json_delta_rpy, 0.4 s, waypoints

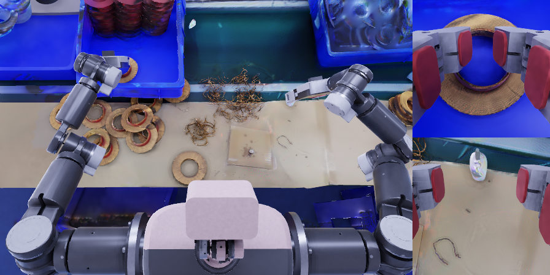R 565 -340 126, 35 6 -93, 16 -99 0, 85. L 745 385 80, 56 0 -83, 1 -100 0, 30. Camera -12 22 1194, 36 0 -93, 0 -100 0

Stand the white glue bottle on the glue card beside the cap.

{"right": {"position": {"x": 11.4, "y": 3.4, "z": -26.6}, "rotation": {"roll": 0.1, "pitch": 0.0, "yaw": 0.0}, "grip": 0.74}, "left": {"position": {"x": -7.0, "y": -0.8, "z": 23.8}, "grip": 0.26}}
